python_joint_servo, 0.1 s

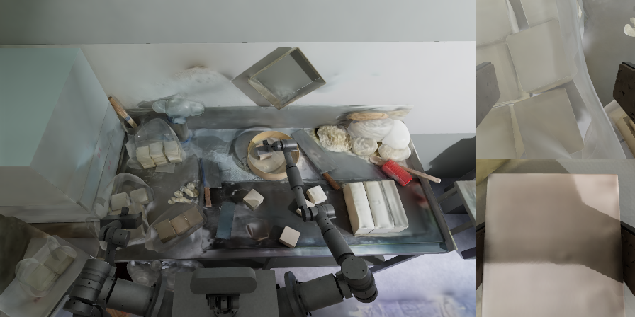R joints 158 -96 -66 -27 3 60 -7, 789 -210 40, 48 12 -87, 24 -97 0, 72. L joints 94 111 -87 -136 6 95 -13, 365 454 148, 54 2 -84, 2 -100 -1, 78. Camera -99 -24 1400, 52 -2 -85, -2 -100 1
right.servo_j([2.749, -1.682, -1.146, -0.475, 0.050, 1.043, -0.120])
right.gripper.move(0.072)
left.servo_j([1.639, 1.940, -1.518, -2.366, 0.110, 1.654, -0.220])
left.gripper.move(0.078)

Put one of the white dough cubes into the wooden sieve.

right.gripper.move(0.078)
